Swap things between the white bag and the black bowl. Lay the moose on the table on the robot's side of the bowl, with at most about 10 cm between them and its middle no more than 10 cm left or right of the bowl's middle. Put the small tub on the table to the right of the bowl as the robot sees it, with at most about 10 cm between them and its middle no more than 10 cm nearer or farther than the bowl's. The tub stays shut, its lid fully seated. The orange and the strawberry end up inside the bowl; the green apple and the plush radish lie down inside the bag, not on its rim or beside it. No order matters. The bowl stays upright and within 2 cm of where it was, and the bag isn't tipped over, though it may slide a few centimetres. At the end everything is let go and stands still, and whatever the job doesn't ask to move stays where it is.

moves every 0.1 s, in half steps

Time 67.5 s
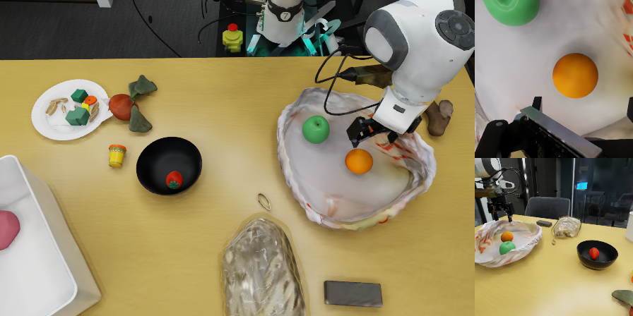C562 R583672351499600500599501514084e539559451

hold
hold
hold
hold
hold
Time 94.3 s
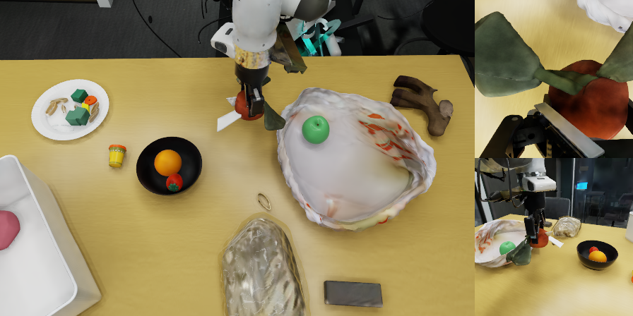C562 R511669377498600500524501403066e539547479

R597494487500496496490
R591494487
R593494485502498496490
R595494483502496496490
R588492482501496494490
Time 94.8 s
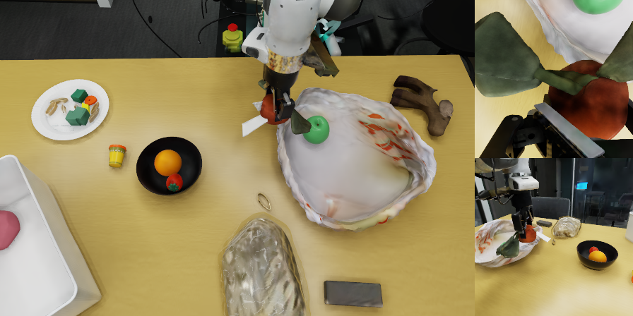C562 R527669374498600500527500404066e541547479

R592492477501496494490
R596494475501496494490
R592496475503498494490
R595500473503498494490
R597500470504496496490
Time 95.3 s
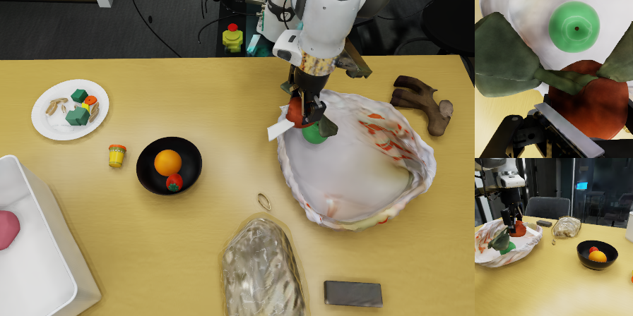C562 R543667370498600498530499405066e543547478

R589502469505496495490
R589504469505496495490
R591504467506496497490
R585506468506496497490
R589514467506496497490
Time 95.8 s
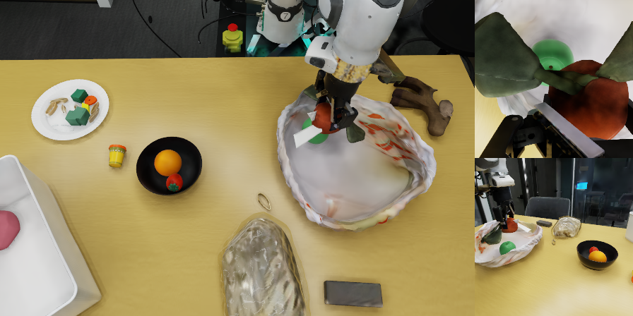C562 R558667366498600498532499405066e542549472

R591520467504496496490
R585524470504496496490
R581538470504496496490
R579550469504496498490
R571554469
